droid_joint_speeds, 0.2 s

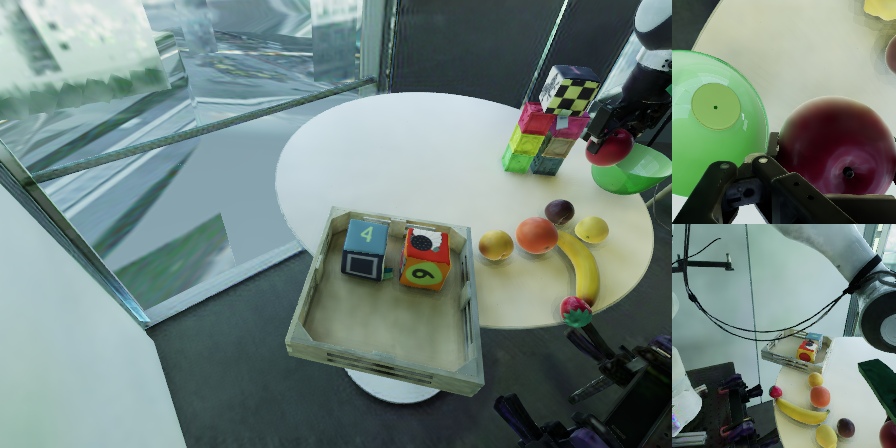R joints -16 23 -21 -113 10 133 -16, 497 -360 138, -1 -2 -100, 33 94 -2, 72. Camera 315 448 518, 58 -38 -72, -55 -84 0

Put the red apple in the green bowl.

[-0.21, 0.13, -0.02, 0.23, 0.04, -0.11, -0.22, 0.64]
